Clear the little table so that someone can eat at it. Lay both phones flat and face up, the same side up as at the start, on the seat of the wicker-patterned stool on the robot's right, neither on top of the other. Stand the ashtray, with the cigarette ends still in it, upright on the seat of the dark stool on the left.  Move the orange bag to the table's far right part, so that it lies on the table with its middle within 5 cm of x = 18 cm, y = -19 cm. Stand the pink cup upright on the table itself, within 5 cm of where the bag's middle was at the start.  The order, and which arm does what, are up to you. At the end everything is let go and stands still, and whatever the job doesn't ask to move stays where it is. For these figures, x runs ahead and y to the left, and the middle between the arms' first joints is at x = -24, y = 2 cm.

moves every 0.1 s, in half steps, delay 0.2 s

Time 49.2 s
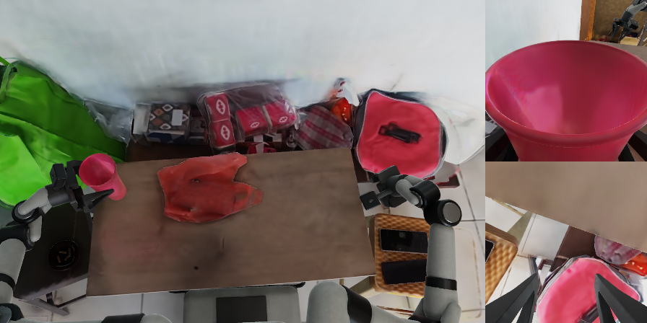C566 R595760341477594526457466584050e599721241 L412719334590516541542500409076e396668242

R425462515494492506495e527432521
R429462513494494504495
R423466511494494506500
R424470509492496506500e509452528
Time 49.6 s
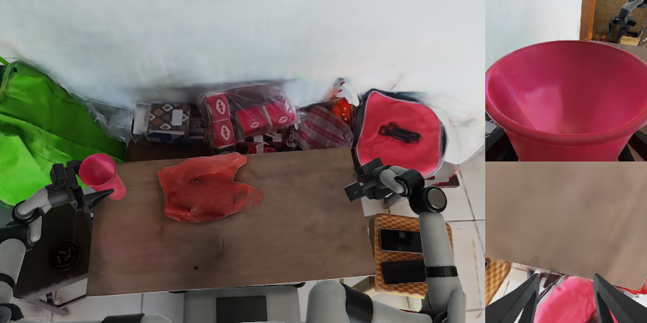C566 R581756344473594520456470584046e602713245 L412719334590516541542500409076e396668242

R422468506492496504500e509446530
R426462509496496504500
R424462507496496506500
R420468504494496506500
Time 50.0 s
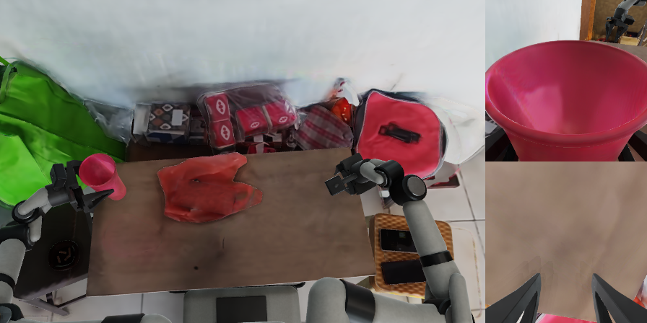C566 R567753344470595512456475586045e603707250 L412719334590516541542500409076e396668242

R422472500494496504500e490482534
R424470503496498502500e490478534
R424466505496498500500
R424468507498498502500
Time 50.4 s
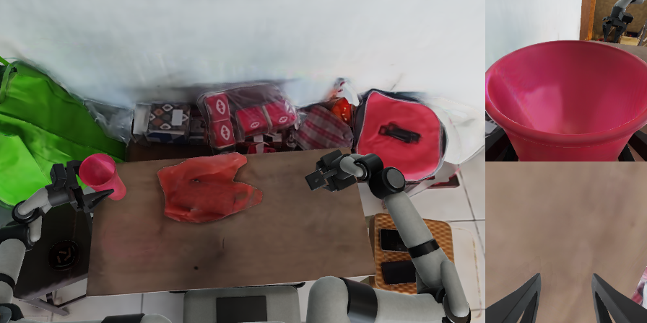C566 R553751344466594504456481588045e601705256 L412719334590516541542500409076e396668242

R420474498496496502500
R420476496494496502500e482484537
R420474496496496502500e482474537
R428468503500500500500
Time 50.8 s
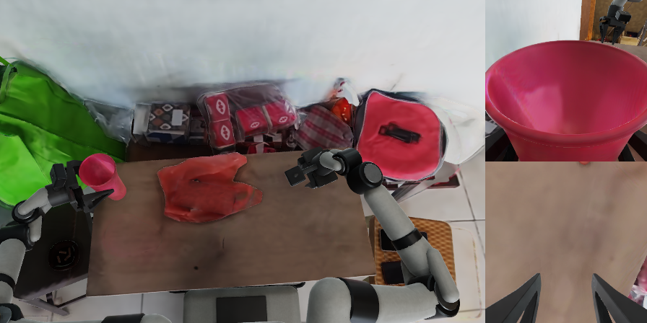C566 R538749343467594499456486589045e598706263 L412719334590516541542500409076e396668242

R430470505502500498500
R422480492498496500500
R418480488496496500500e472480539
R420478490498498498500e470468543
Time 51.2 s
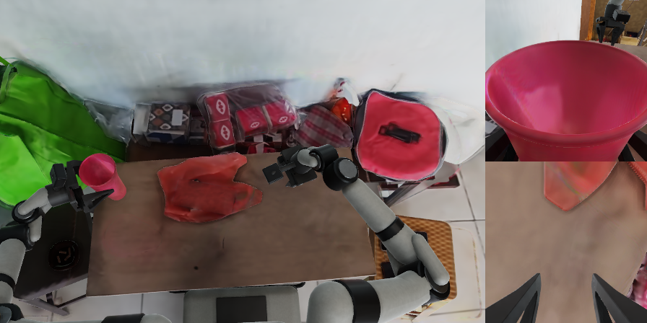C566 R525747343467594496457489590045e593704270 L412719334590516541542500409076e396668242

R428474501502500498500
R428476501502500496500
R424484491500498496500e460476542
R425486485498496496500e460468540
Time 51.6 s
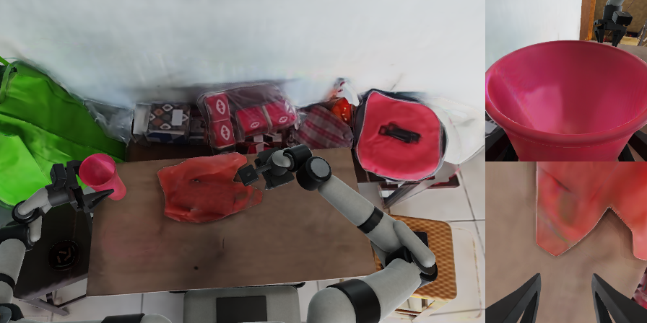C566 R510745341470595493457493590045e587702277 L412719334590516541542500409076e396668242

R428478493502498496500
R422480492502498496500
R423486486502496494500
R427488483500496492500e446460536
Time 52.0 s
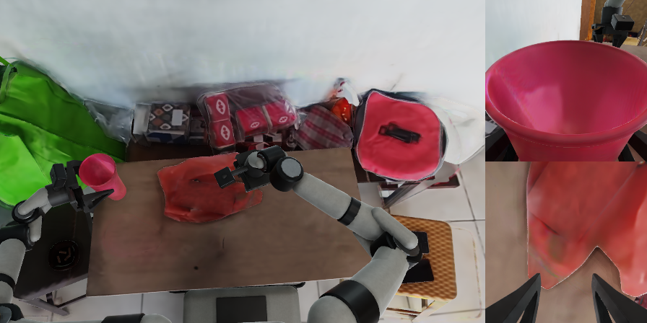C566 R496745338474596491456496590045e578698285 L412719334590516541542500409076e396668242

R435488485502498492500e449450532
R440482489504498496500
R450484492502498498500
R470492493
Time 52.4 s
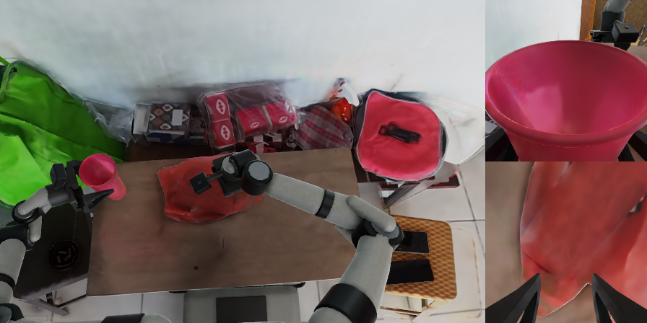C566 R484745335480598491455499589045e568693292 L412719334590516541542500409076e396668242

R476494493502498498500e480470509
R476494493e478462509
R474490495502498498500
R476488495
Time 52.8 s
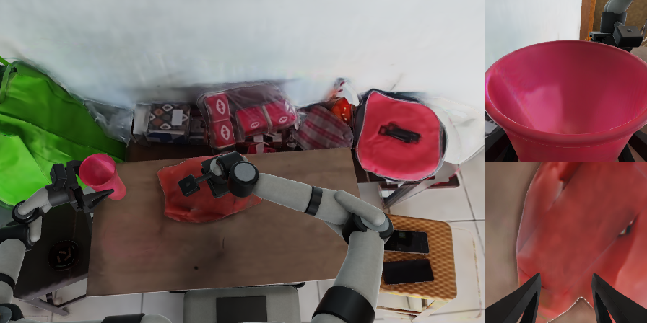C566 R478745334482598492455499589045e563691294 L412719334590516541542500409076e396668242

R480492493500500498500
R484496491
R482494491
R484494493500498498500e484474503
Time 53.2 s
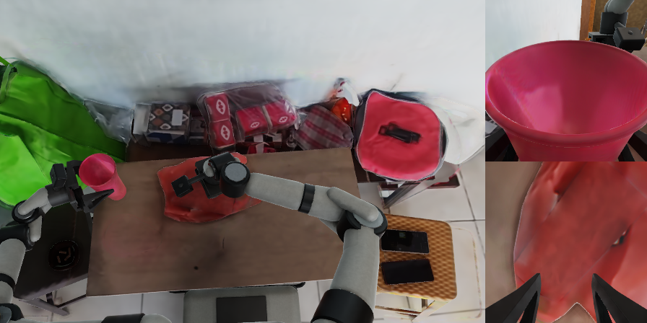C566 R474744333483598492455499589045e559688295 L412719334590516541542500409076e396668242

R486494495e484470503
R488490497
R492490498
R494494496
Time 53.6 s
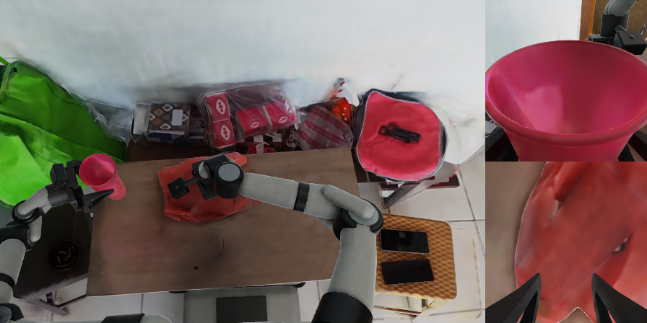C566 R473745333485599492455500589045e557685296 L412719334590516541542500409076e396668242

R494494496
R496494498
R496496498
hold
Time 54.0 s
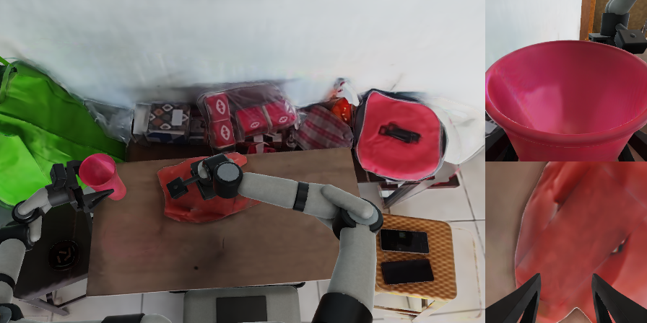C566 R472744332485599492455500589045e556685296 L412719334590516541542500409076e396668242

hold
R496516498
R494534496
R492552494
R494564494
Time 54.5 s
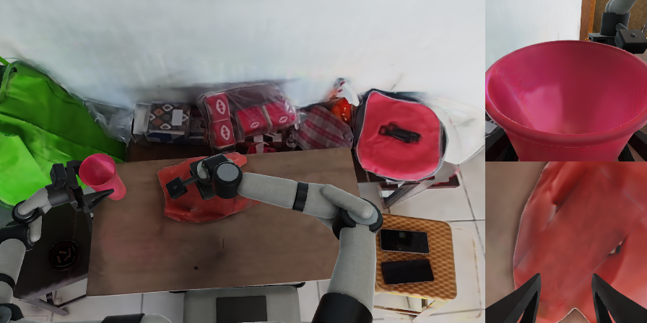C566 R471745332484599493454499589045e556685296 L412719334590516541542500409076e396668242

R494554498
R494542500
R504526502
R514520501
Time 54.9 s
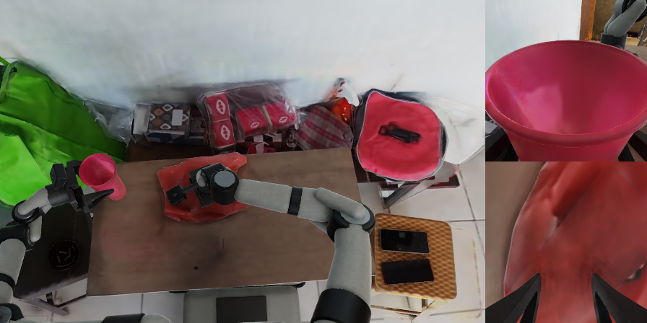C566 R470755331485598492455500589045e554690296 L412719334590516541542500409076e396668242

R530516497
R548516498
R568516499
R576514497
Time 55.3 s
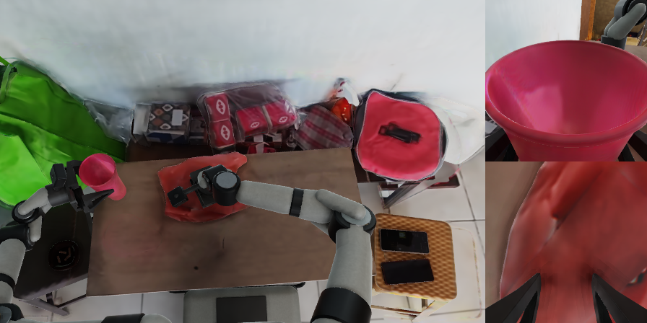C566 R471756331483598493454498589045e556691296 L412719334590516541542500409076e396668242

R582514498
R580514496
R580512496
R580512496
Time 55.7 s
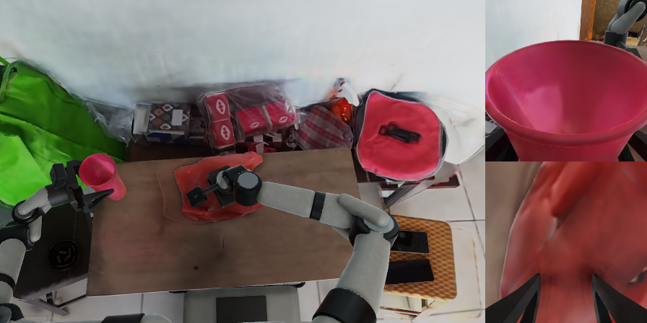C566 R484757331484599494454498589045e567689291 L412719334590516541542500409076e396668242

R580512496
R580510496
R580510496e552498460
R580512496e550500458
